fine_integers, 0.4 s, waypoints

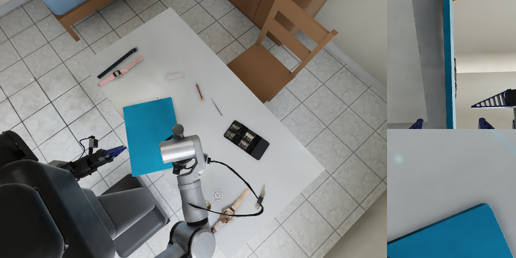R 358 -17 46, -1 0 -100, -77 -63 1, 84. L 172 201 4, 99 -13 -1, 0 -1 100, 38. Camera 355 -120 892, 15 20 -97, 78 -62 -1
35783,-1705,4563,28386,-13441,-170,8447,17157,20061,404,12823,11074,11189,3828

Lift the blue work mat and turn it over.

35983,-1713,5036,28517,-13349,-143,8368,16770,19725,166,12818,10938,10898,3750
